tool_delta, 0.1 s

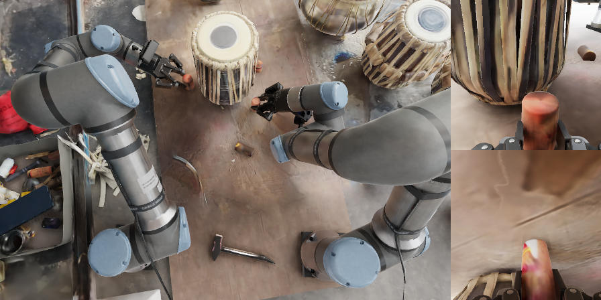R 98 944 422, -62 74 25, -37 1 -93, 33. L -160 958 519, 87 35 -35, -38 0 -93, 36. Camera 989, -1 97 26, 100 1 0

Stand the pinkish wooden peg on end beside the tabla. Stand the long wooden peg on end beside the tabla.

R500500500500500500472 L500500500500500500521
